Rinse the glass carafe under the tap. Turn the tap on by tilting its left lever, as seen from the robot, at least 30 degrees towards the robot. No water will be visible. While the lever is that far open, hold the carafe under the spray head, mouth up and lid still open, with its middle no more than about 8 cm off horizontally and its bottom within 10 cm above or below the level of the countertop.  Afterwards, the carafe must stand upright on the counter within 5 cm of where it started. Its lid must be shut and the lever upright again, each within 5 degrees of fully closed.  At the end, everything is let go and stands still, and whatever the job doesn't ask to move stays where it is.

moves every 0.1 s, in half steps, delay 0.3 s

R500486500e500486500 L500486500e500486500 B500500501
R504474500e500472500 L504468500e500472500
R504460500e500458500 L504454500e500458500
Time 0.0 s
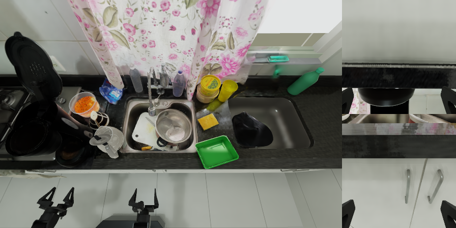C563 R465717241499532595600501501099e477731125 L353716242501533595400502500100e291668180

R504448500e502446500 L504442500e500446500
R504438500e502438500 L504432500e500436502
R502430500e500430500 L504426500e500430500
R502422502e500422500 L502420502e500422500
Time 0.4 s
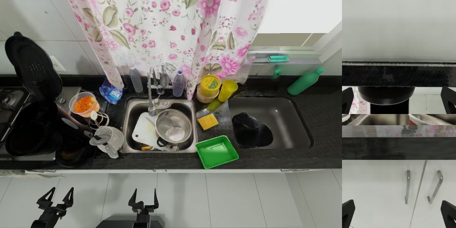C563 R465716241499532595600501501099e477730125 L353715242501533595400502500100e291667180

R502410502e500414500 L506414502e500418498
R502404504e498406498 L504412500e500418496
R502402504e498398496 L502416498e500416492
R502404504e498390492 L500416498e500414490
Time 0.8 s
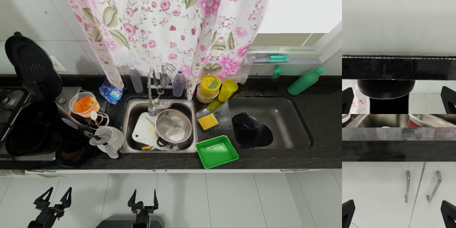C563 R465713241499535594600501501099e477727125 L353711242501533594400502500100e291662181

R502404504e498382488 L500416500e502414488
R500404504e498374484 L502414500e502412486
R500406504e496366480 L502416498e504412484
R500418504e494374476 L502428498e504426482
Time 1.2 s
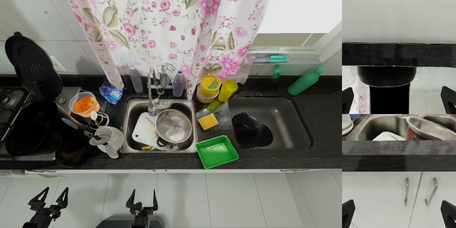C563 R466706241499535594600501501099e478724127 L353703242501533594400502500100e291656182

R502434504e492380470 L500444498e504438480
R502432502e492372468 L500440498e504434480
R502442500e492378468 L500446498e504438480
R502432502e492370468 L500436498e504430480
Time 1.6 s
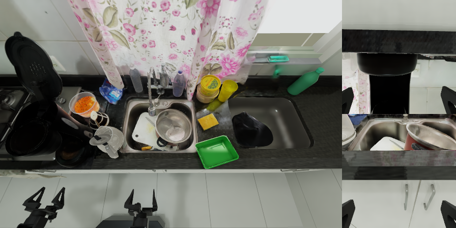C563 R466699241499534594600501501099e478721129 L353697243501533595400502500100e291650183

R502438502e492376468 L498442498e504434480
R502428502e492368468 L500436498e504428480
R502434502e492374468 L498442498e504434480
R502440502e492380468 L500448498e504440480
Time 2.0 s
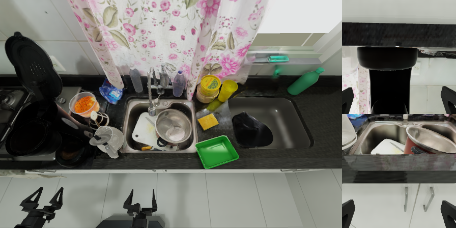C563 R466696241499534594600501501099e478718129 L353694243501532595400502500100e291647183

R502434502e492374468 L500442498e504436480
R502444500e492380468 L500448498e504440480
R502450502e492386468 L500454498e504446480
R502456500e492392468 L500460498e504450482
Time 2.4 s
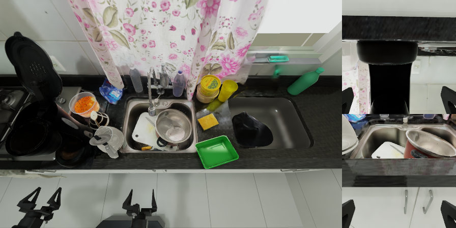C563 R466693241499533594600501501099e478715129 L353691243501532595400502500100e291644183

R502462500e492398470 L500460500e504452482
R502470500e492404472 L498456502e504452484
R502478498e492410472 L498460500e504454486
R502478496e492416472 L500460502e504456488
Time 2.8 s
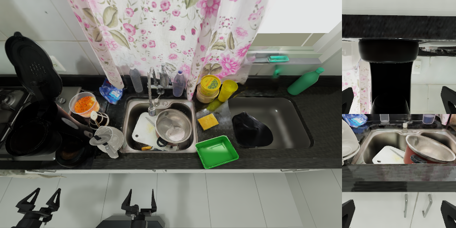C563 R466689242499531595600501501099e478712128 L353690242502533594400502501100e291643182

R502472498e494422476 L500462502e504458490
R500466500e494428482 L500464500e504458490
R500466500e494434486 L502464500e504460492
R500466500e494440488 L502466500e504462494
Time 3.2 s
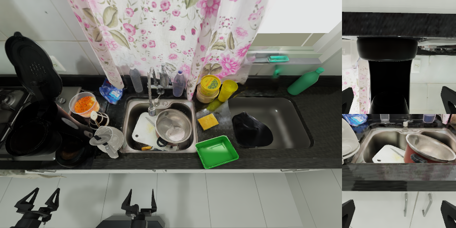C563 R466690241499532595600501501099e478709127 L353689242501532595400502500100e291642181

R500468500e494446490 L504466500e504462496
R502464500e496452494 L502464500e502464498
R502464500e498456496 L502464500e502464498
R502466500e500462498 L500466500e500468498
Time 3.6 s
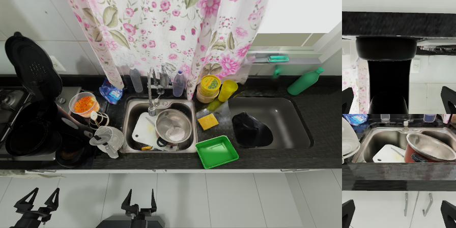C563 R465690242498532595600501501099e478706126 L352689242501532595400502500100e291641181

R500472500e500468498 L502474500e500474498
R500478500e500474498 L500480500e500480498
R500484500 L500486500e500486498
R500490500 L500490500
